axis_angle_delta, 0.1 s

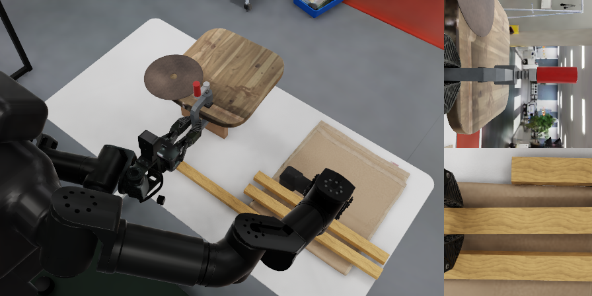R 494 -454 26, 1 9 -100, 100 4 1, 31. L 477 -57 215, 99 9 -7, 9 -100 1, 14. Camera -68 -611 1270, 41 35 -84, 64 -77 -1

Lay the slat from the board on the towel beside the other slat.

right position: -0.2 0.1 -0.2; rotation: -0.08 0.83 0.56 0.2; gripper: 4.9
left position: 0.0 0.0 0.0; rotation: 0.65 0.73 -0.19 0.1; gripper: 0.0
